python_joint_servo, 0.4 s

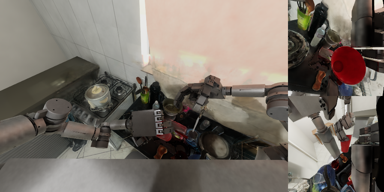R joints 142 -59 51 108 58 -69 -117, 320 -230 483, -77 50 -39, -43 4 90, 107, tips -103 -22 158, -169 -135 148, -148 -159 148, -51 -80 42, -34 -101 42. L joints -145 -106 43 51 112 -60 21, 267 -72 326, 35 -35 -87, 53 -69 49, 69, tips -106 39 152, -144 126 142, -116 141 145, -46 83 41, -29 103 40. Torso joints 121. Base. Camera 36 1 894, 66 1 -75, 1 -100 -1
right.servo_j([2.476, -1.036, 0.896, 1.887, 1.021, -1.204, -2.038])
right.gripper.move(0.107)
right.move_thumb(-0.103, -0.022, 0.158)
right.move_index(-0.169, -0.135, 0.148)
right.move_middle(-0.148, -0.159, 0.148)
right.move_ring(-0.051, -0.080, 0.042)
right.move_little(-0.034, -0.101, 0.042)
left.servo_j([-2.533, -1.844, 0.750, 0.882, 1.949, -1.047, 0.358])
left.gripper.move(0.069)
left.move_thumb(-0.106, 0.039, 0.152)
left.move_index(-0.144, 0.126, 0.142)
left.move_middle(-0.116, 0.141, 0.145)
left.move_ring(-0.046, 0.083, 0.041)
left.move_little(-0.029, 0.103, 0.040)
torso.move(0.121)
base.move(0.000, 0.000, 0.000)

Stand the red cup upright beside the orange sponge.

right.gripper.move(0.105)
right.move_thumb(-0.104, -0.022, 0.158)
right.move_little(-0.035, -0.101, 0.042)
left.servo_j([-2.584, -1.836, 0.762, 0.948, 1.939, -0.929, 0.383])
left.gripper.move(0.062)
